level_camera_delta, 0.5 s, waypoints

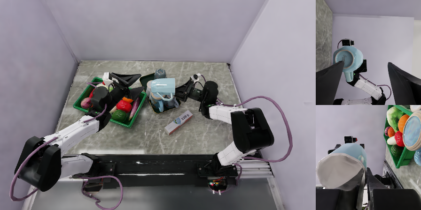R 83 640 470, -88 5 47, 6 100 1, 6. L -75 559 458, 60 -6 80, -8 -100 -1, 88. Camera 863, 2 86 51, 100 -2 0

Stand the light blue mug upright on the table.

R570489454494493473494 L515518520503508531500
